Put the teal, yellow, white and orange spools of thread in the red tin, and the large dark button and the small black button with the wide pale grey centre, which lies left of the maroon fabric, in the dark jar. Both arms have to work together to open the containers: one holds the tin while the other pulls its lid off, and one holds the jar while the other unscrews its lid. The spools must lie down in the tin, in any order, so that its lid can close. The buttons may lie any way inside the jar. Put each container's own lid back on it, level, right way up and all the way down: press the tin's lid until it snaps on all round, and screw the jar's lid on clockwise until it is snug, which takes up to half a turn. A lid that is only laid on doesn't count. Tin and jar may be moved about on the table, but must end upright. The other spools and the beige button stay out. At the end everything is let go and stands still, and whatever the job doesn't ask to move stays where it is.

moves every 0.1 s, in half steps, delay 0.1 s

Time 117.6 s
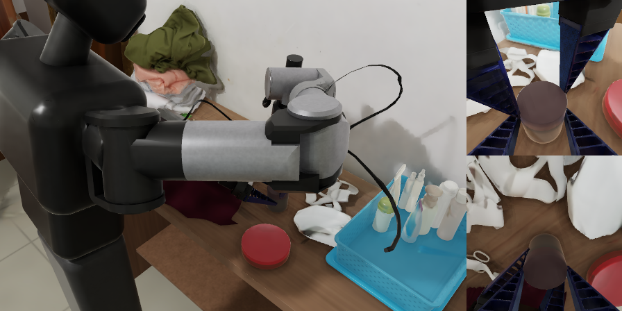C539 R529683440500600499503499400053e530598378 L530689440589534471469499405053e416654500

R500510498500578502490
R500508498500580500490
R500508498500588500490
R500510498500596500490
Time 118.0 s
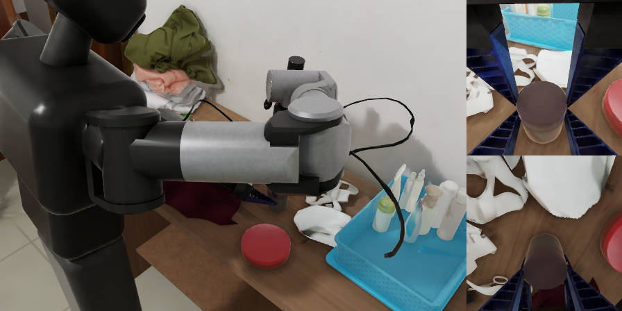C539 R529683440499600500446499416053e530597376 L530689440589534471470499405053e416654500

R500508498500582500490
R500508498500578500490
R500506498500578500490
R500504498500580500490
